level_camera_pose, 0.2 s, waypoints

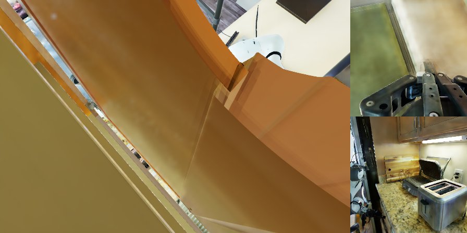R 364 1445 146, -94 30 -17, 33 93 -17, 1. Camera 1484, 0 93 35, 100 0 0
R591861287406530483533593483001

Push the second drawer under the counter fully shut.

R590864286407533484535593485000
